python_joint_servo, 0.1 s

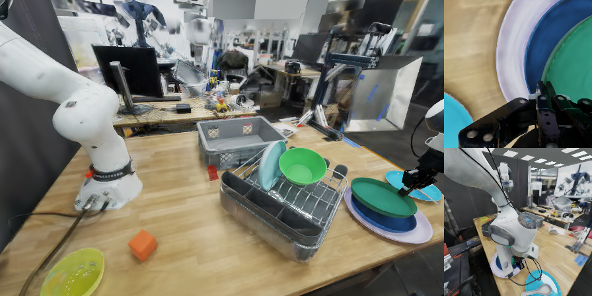R joints -35 30 8 -132 26 150 -44, 435 -177 67, -1 31 -95, 15 94 30, 3. Camera 187 577 536, 80 -24 -55, -27 -96 2
arm.servo_j([-0.606, 0.516, 0.140, -2.301, 0.456, 2.625, -0.763])
arm.gripper.move(0.003)

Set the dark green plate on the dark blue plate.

arm.servo_j([-0.656, 0.494, 0.176, -2.339, 0.496, 2.667, -0.856])
arm.gripper.move(0.000)
